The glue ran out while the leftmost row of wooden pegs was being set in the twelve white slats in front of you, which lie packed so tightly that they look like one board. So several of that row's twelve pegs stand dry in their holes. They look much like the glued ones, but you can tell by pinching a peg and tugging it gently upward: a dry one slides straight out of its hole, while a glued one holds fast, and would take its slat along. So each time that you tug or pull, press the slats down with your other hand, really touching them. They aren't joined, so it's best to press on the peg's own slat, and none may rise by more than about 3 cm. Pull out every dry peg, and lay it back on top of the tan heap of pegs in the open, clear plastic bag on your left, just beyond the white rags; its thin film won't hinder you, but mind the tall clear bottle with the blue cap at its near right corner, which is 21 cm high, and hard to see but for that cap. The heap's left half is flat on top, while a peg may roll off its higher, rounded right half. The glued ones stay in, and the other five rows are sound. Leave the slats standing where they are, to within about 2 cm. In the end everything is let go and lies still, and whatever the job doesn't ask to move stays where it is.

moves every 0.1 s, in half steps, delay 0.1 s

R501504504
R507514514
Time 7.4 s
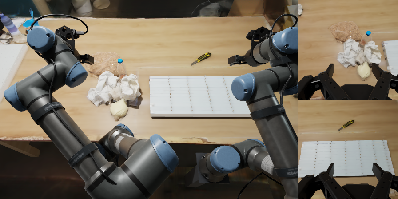C559 R607657391503586550600499496088 L421656396500586550600502497087

R515532531499500502500
R527552545
R541570556497500503500
R556586562498498506500
R574602563500498506500
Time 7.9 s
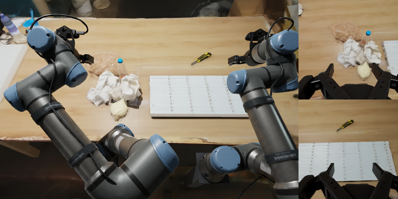C559 R613667400501587550600500497088 L421656396500586550600502497087

R593616556502498507500
R610626544503500505500
R623632527505500505500
R633638504509498505500
R639638483512498503500
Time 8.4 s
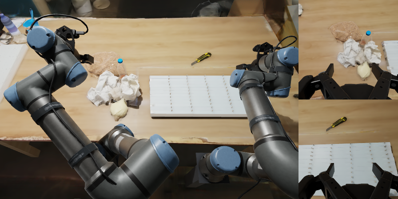C559 R639698411496585553600506498088 L421656396500586550600502497087

R637636460514500502500
R630630439515500500500
R616622421515500498500
R602608413516500496500
R582594408516502494500
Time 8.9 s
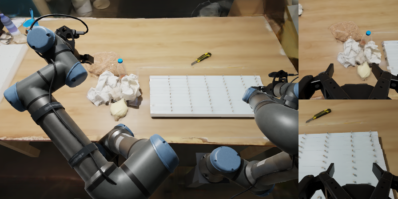C559 R668727397497578563600505499088 L421656396500586550600502497087

R566580408514502493500
R550566414512502495500
R536550427510500494500
R523536444507500496500
R513522466505500497500
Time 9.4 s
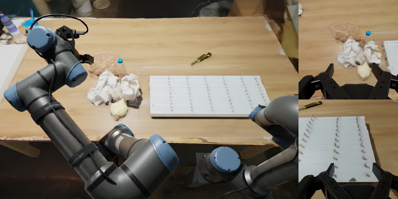C559 R679741379501571570600500499088 L421656396500586550600502497087

R506510485
R501502496
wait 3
L503502503
L511512511497500497500
L527526524494502492500
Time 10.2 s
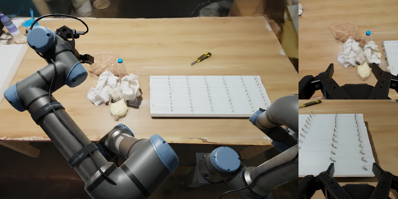C559 R680742377501571571600500498088 L422657396500586550600502497087

L544542537489502487500
L562554547487502486500
L581568553483502485500
L603584556479502484500
L626596554475502485500
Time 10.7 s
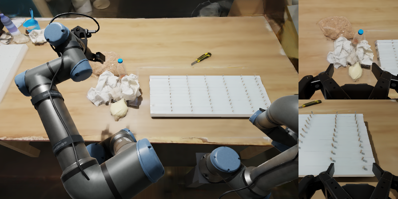C559 R680742377501571571600500498088 L435668405509590542600492496087

L647608547474502489500
L665616532473502493500
L680626515472502495500
L692630495471502499500
L697634474474502504500
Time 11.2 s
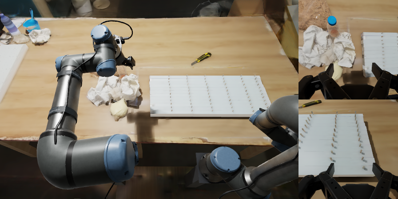C559 R680742377501571571600500498088 L475696413517597519599483498087

L695636450477500508500
L686636431480500511500
L672630415482500514500
L654620404486502515500
L632608401490502514500
